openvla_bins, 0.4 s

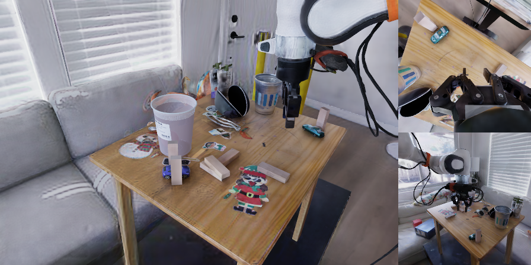R 234 -34 704, 9 85 51, -15 52 -84, 51. Camera 434, 1 -85 -52

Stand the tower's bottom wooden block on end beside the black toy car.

113 155 97 151 137 203 146
